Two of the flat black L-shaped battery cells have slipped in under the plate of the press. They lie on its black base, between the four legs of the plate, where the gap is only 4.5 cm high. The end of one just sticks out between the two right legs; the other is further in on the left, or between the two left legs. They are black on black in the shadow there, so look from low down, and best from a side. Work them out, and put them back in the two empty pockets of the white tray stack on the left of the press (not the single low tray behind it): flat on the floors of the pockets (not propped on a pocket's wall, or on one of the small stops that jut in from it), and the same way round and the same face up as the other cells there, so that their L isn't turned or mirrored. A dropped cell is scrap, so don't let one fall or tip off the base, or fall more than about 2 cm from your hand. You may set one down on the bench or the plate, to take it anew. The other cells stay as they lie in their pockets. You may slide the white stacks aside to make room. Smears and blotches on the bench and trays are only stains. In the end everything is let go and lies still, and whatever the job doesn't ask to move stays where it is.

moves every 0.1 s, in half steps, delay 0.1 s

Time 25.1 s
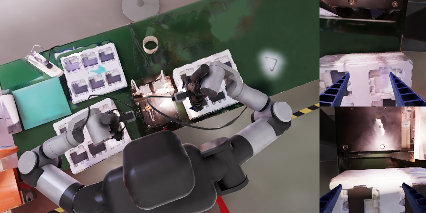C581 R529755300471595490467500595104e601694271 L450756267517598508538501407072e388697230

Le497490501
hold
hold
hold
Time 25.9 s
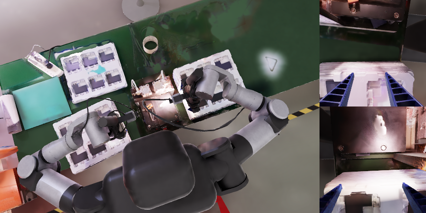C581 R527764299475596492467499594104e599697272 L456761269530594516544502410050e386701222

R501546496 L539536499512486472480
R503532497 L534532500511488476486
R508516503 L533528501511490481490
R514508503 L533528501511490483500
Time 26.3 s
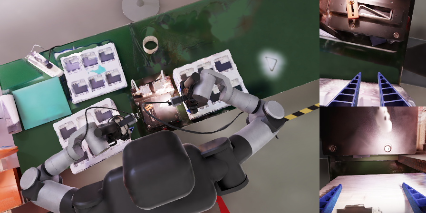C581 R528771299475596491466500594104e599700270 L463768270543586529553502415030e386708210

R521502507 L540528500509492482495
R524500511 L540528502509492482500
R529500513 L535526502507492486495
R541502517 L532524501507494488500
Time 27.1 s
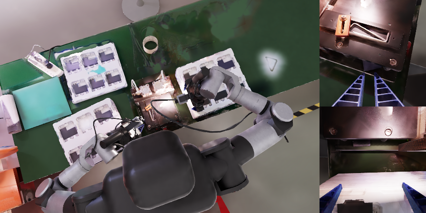C581 R534770302472596490465499594103e603694268 L476777272555572543562500421019e392719197

R500500500500500500500
R500500500500500500500
R500506500
R499504497
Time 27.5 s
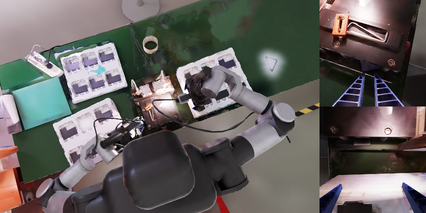C581 R535770302472595490465499594103e603693268 L476777272555572543562500421019e393720197

R497500497
hold
hold
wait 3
R498504499504500489460
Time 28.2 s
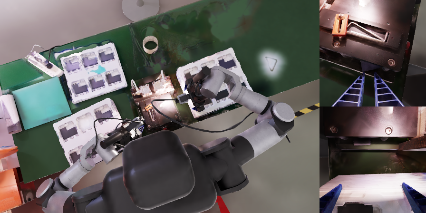C581 R534770301472595490464499593103e602694269 L476777272555572543562500421019e393720197

R496506499509500476460
R489506494510496474460
R489504494510496474474
R493504495510496472487
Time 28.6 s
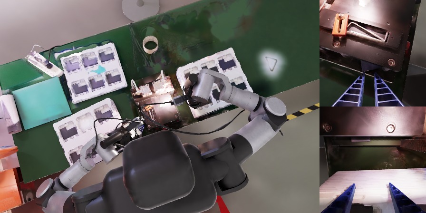C581 R534771301491600497465500594049e596697275 L476777272555572543562500421019e393720197

R493506495510496472500
R499504497505498485540e475484534
R504500499499498497540e503462520
R518498509501498498540
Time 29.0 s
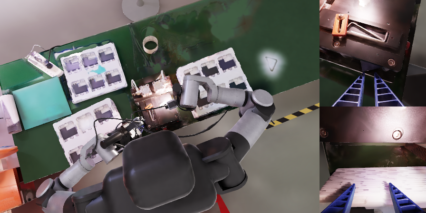C581 R534772301503600501464501593078e590698281 L476777272555572543562500421019e393720197

R514500507500500500525
R519500507500500500513
R521500507e517468500
R524500509e517464500
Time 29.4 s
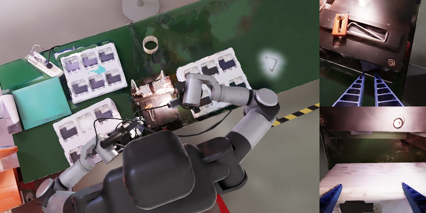C581 R536772302501600500463500593103e593694280 L476777272555572543562500421019e393720197

R532498512
R533498514
R533500514
R531500513
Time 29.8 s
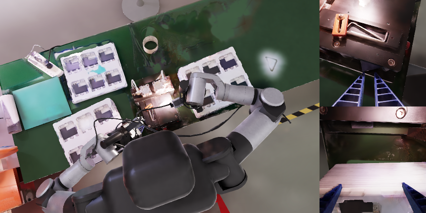C581 R540772302501600500462500592103e596689280 L476777272555572543562500421019e393720197

R529500513501504496500
R505498504497506509500 L503502503
R479498493492508523500 L506506506500504500500
R468506482489508530481 L508508507500506500500
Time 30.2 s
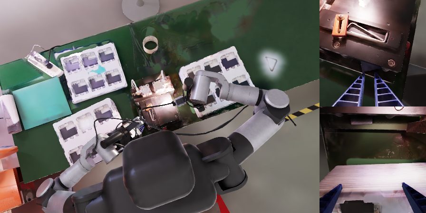C581 R539771302493600497465500594103e599687277 L477778272556572542560500420019e393720198

R466516477490508535481 L507508509500506500500
R472520477491508531470 L508506507
R478516479491508524479 L505504508500504500500
R483512483493506521488 L506504506
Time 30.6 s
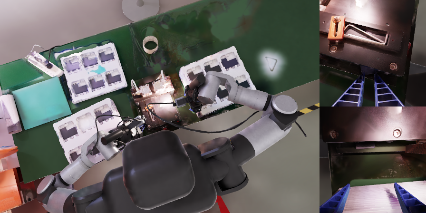C581 R532774297471595490469500595067e603685271 L478779274557572540557500418019e393720200

R494508494496504511500 L502502505
R495508496497504509480 L504502501501502498500
R489506496498504512480 L503502503
R492506493497504509489 L501504504
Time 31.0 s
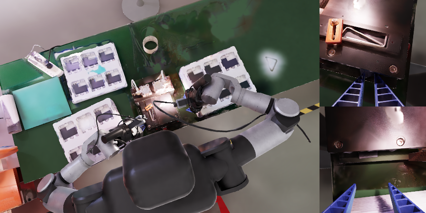C581 R529776295462592488471500596047e605686269 L479779274558572539556500417019e393720202

R493506495497502509500 L503502503500502500500
R492506497498502510500 L504502501
R491506495498504510500 L503502503
R491506495497504509500 L503502503
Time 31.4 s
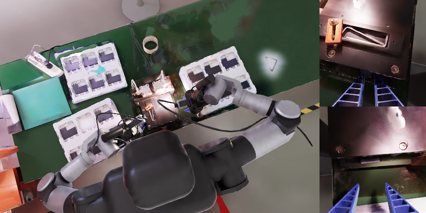C581 R528777293455588487472500596045e606686267 L479780275558572538555500417019e393720202

R496504499
hold
hold
hold
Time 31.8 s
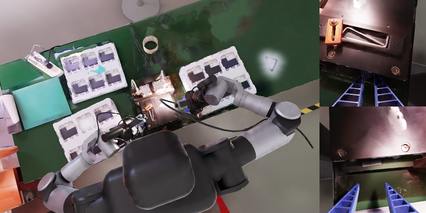C581 R527778293453587486474501596045e607687266 L479780275558572539555500417019e393720203

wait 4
L502504501500502500500
L504506501
L502506501
L502506501
L500506500
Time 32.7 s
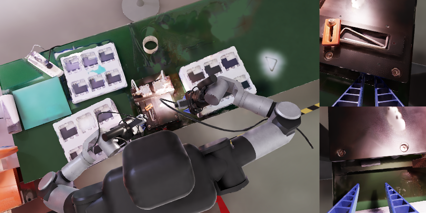C581 R527778293453587487474501596045e607687266 L480781275559572538555500416019e394720203

L500506500
L498506499
L498508499
L498506499
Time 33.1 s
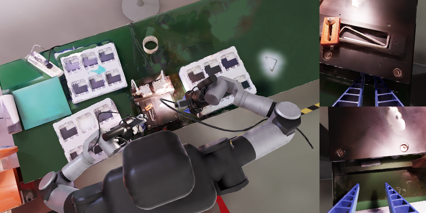C581 R527778293453587487474501596045e607687266 L480782275559571538554500416019e394721203

L499504497
L500500500
hold
L498498499
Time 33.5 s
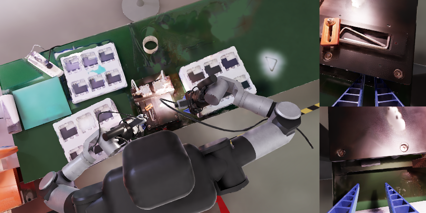C581 R527778293453587487474501596045e607687266 L480782276559571538554500416019e394721204

hold
hold
hold
L497502501
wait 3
L497504503502510501500
L494504504502518501500
L492504505500520500500
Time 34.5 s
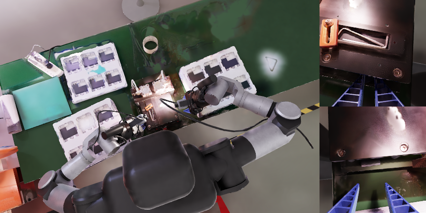C581 R527778293453587487474501596045e607687266 L480782276561571535550500414019e393719205

L490504505499520502500
L489506507499520502500
L492506505499520502500
L489506507501520503500
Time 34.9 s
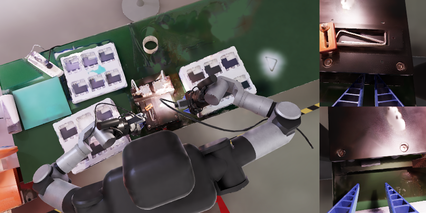C581 R527778293453587487474501596045e607687266 L479782277566571524535500406019e391714213

L488504504501520503500
L488506504499520502500
L490506505499520502500
L490506505499520502500
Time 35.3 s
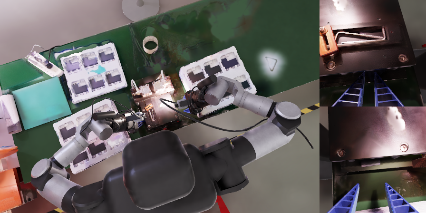C581 R527778293453587487474501596045e607687266 L478782278569571514520501402019e391712218

L488506504499520502500
L490506503499512502500
L493504502
L496502501
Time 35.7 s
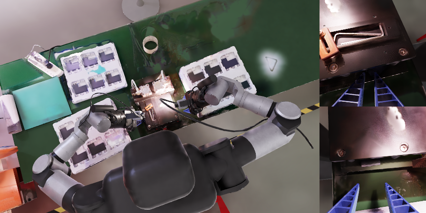C581 R527778293453587487474501596045e607687266 L477782278570571508510501401019e392711222

L496502501
L500500500
hold
hold
hold
